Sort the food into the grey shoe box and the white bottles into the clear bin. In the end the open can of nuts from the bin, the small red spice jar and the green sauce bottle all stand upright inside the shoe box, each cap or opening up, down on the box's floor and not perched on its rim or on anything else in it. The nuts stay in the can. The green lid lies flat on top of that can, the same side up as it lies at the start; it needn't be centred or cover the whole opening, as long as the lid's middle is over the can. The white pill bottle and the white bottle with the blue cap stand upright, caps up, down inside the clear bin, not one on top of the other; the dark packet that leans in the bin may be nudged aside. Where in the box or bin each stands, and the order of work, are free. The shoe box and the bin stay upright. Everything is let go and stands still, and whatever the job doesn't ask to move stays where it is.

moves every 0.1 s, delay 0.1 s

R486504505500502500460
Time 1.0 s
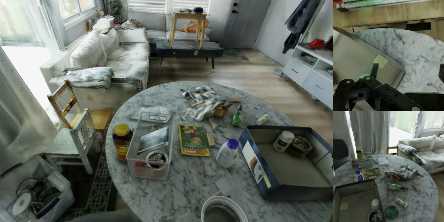C539 R609574301522596483415510448088e666486220

R473508510501504500460
R464510513501505501460
R455512516502508501460
R450513517502511501460
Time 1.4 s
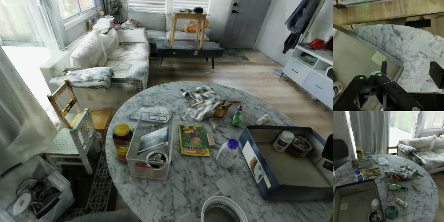C539 R602576304521596484413511451057e662484224

R449513518502513501470
R448513518502514502479
R447513519502515502488
R448512519502515502500
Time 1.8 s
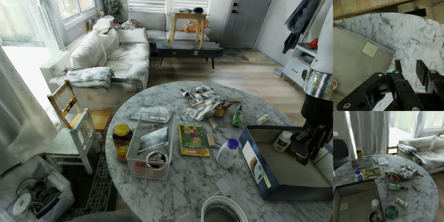C539 R589581308519597484408512462026e654481233

R448512519502516502500
R447512519503516502500
R448512519503516502500
R448513519503516502500
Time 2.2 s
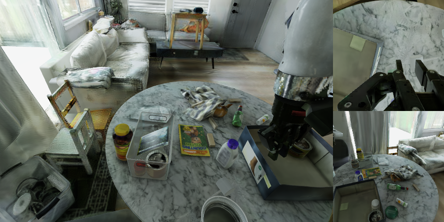C539 R576585313516598486404512476026e647481243

R448513519502516502500
R449513519502515503500
R449513520502515503500
R449513520502516502500
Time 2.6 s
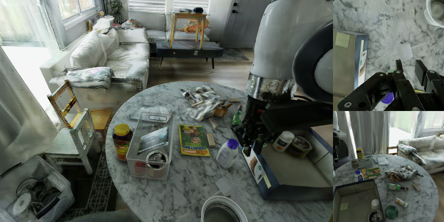C539 R563589318512598487401511490026e639482252

R449513520503516502500
R449514520503516502500
R449514521504515501500
R450514522504514501500
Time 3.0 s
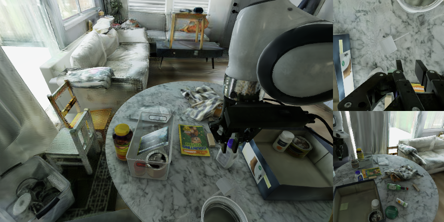C539 R549593322508599487401509506026e632484261

R450514522504514501500
R449515522505515501500
R450515522505515501500
R450515522505515501500
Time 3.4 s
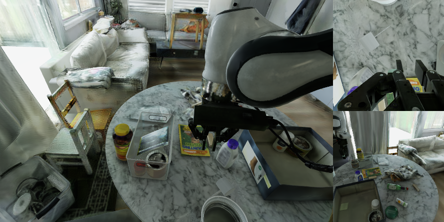C539 R536597327505599490402507520026e624489269

R450515522505515501500
R450515523504514501500
R450516523504514501500
R450516524505515501500
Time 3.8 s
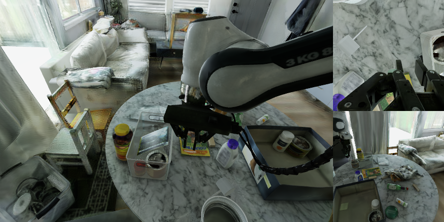C539 R523602332503600492406505533026e616495276

R451517525505515500500
R451518524505515500500
R451518524505514501500
R454517523505513501500
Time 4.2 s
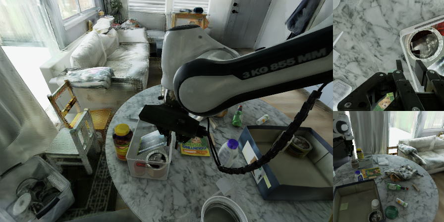C539 R510607337501600495412503547026e608503281

R464512520504510500500
R470511518504508500500
R475509516503507499500
R478508514503506499500
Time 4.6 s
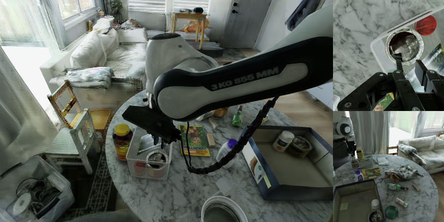C539 R501612341499600497416501554026e601510285

R482506512503505499500
R486505510502504498500
R491502508502503498500
R494502507502502498500
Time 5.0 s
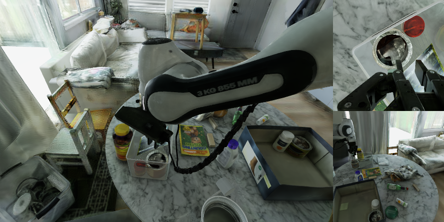C539 R496615343498600498418499557026e598515286

R495502507502502497500
R496503506502502497500
R495505506502502497500
R496505505502501498500
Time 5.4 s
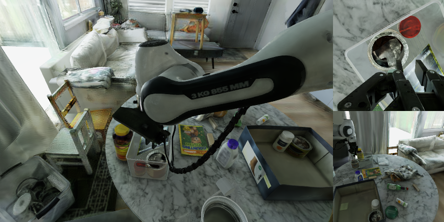C539 R494616343498600498418499558026e596518287

R498502505
R499500505
R500497505
R500496504
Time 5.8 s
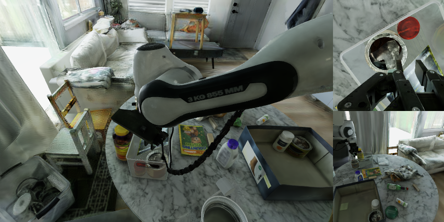C539 R494618344498600498418499558026e595519287

R501497504
R501497503
R501498502
hold
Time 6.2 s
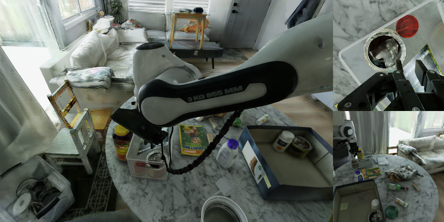C539 R494617344499600500418499558026e595519287

hold
hold
hold
hold
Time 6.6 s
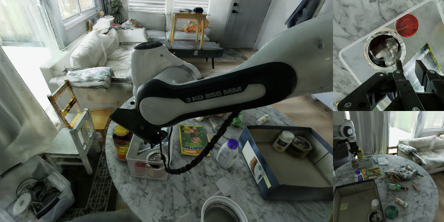C539 R494617345500600500419500558026e594520287

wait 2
R499514499
R498529498
R497538498
R496541500
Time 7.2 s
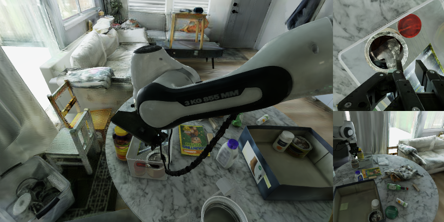C539 R494622344502600499419502558026e593522287

R495537501
R495530502
R495518503
R495514503
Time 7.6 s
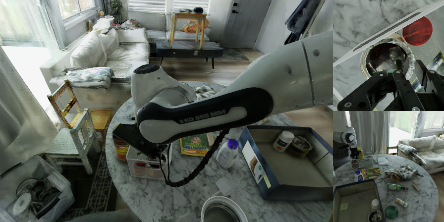C539 R494633343502600499419503558026e591526288

R495511503
R494511503
R495512502
R495512502
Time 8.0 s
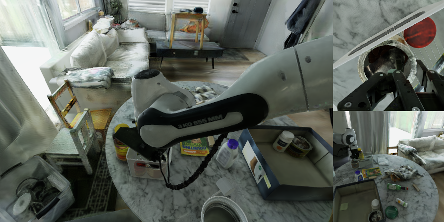C539 R494635343502600499419503558026e591528289

R495512502
R495512503
R495509503
R495507503
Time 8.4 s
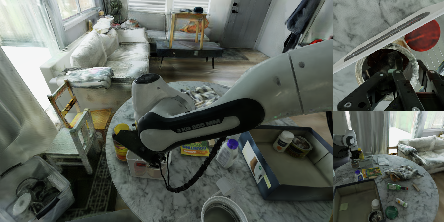C539 R494639343502600499419503558026e590529289

R495505503
R494503503
R494502503
R495502503
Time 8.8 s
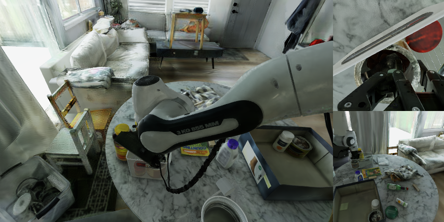C539 R494639343502600499419503558026e590529289

R495501503501500502474
R495501503501500502474
R496501502501500502478
R497501501501500501487
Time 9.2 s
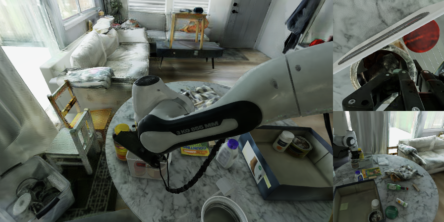C539 R493639344501600499419501558009e590530289

R499501500500499501491
R500501500500500500491
R501501500500500500491
R501501499
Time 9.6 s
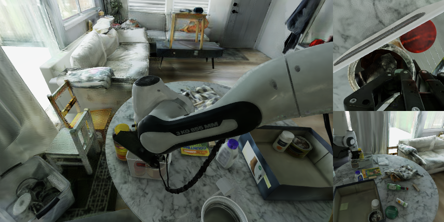C539 R493639344500600500419500558009e590529289

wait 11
R501495499
R501489499
R501469499
R501449499
R501427499
R504412498
R506429496
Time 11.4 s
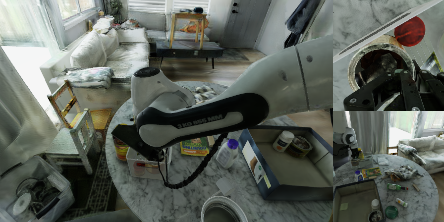C539 R492627346499600502418498558009e591525288

R506428494497500498491
R506428492496500499491
R516435493496500499491
R526442493496499499491
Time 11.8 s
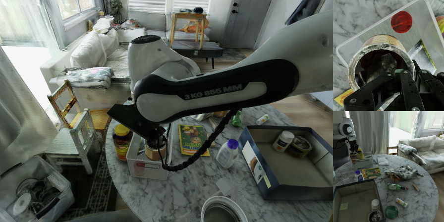C539 R492609346500600504419497558009e595518285

R540456494496499499491
R552467494495498499491
R558475493495498499491
R560479493495498500491
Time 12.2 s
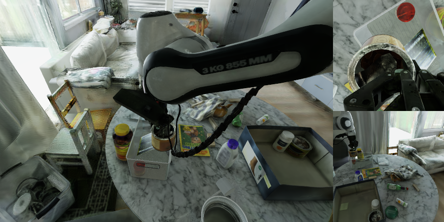C539 R502600348501600503419499559009e601510283

R559480492496498501491
R557482491497497501491
R557483491497497502491
R557484491497497502491
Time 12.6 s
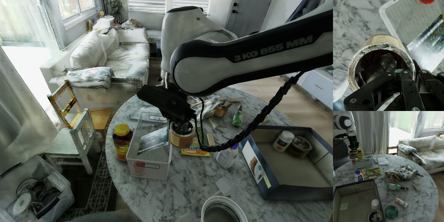C539 R517598349502600502419501559009e610501280

R555485491498498503491
R555485492498498503491
R554486492498497503491
R553487491498497503491
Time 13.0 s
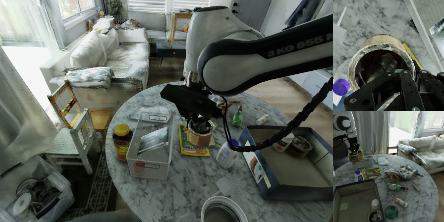C539 R533598350503600502419501558009e618494276

R552488492498497503491
R552489492498497503491
R551489493498497503491
R550490493498497503491
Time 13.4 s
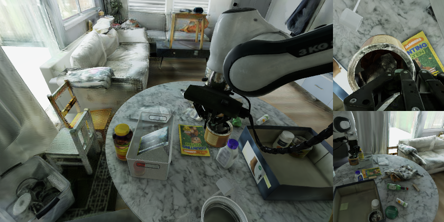C539 R548598350503600501418502558009e626489271

R549490494499498503491
R548491494499498503491
R547492494499497503491
R547493494499497503491
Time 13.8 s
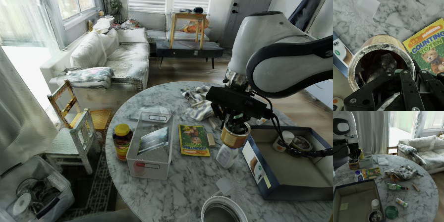C539 R563599351503600501418502558009e632486267

R546493495499497504491
R546494495499497504491
R546495495499497504491
R545495496500497503491
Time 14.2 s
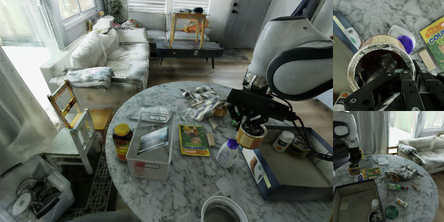C539 R578601352503600500418503557009e637483263

R544497496500497503491
R544498497500497503491
R543499498500497503491
R543500498500497503491
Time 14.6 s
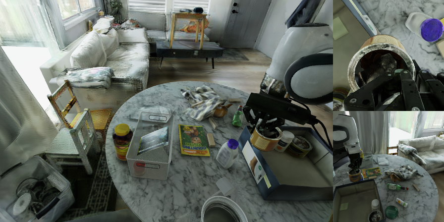C539 R592604352503600500418503557009e642482260

R543501499500497503491
R542502499500497503491
R542505500501497503491
R541507501501497503491
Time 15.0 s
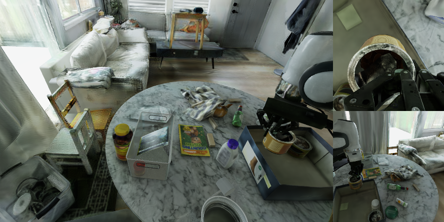C539 R606608352502600499417502556009e645482259

R540509501501497503491
R538512501501497502491
R535515502501497502491
R530522503501497502491
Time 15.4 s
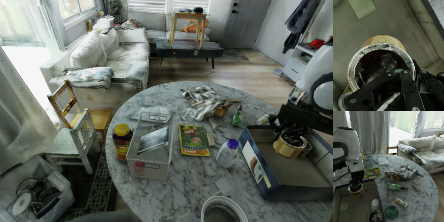C539 R619614352501600499417502556009e646482259

R526528504500497501491
R517535505
R509537506
R503535506
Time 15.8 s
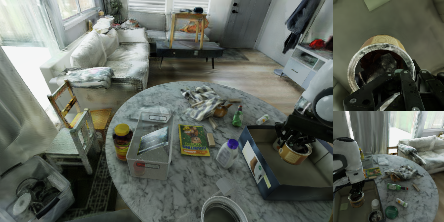C539 R626624351502600500417502555009e645483264

R500529507
R499523508
R498517508
R497512508
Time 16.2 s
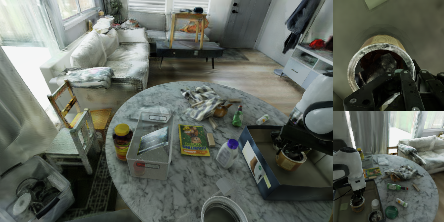C539 R627633351502600499417502555009e642485271

R496508508
R496506508
R495506508501498503491
R495506508501498503491
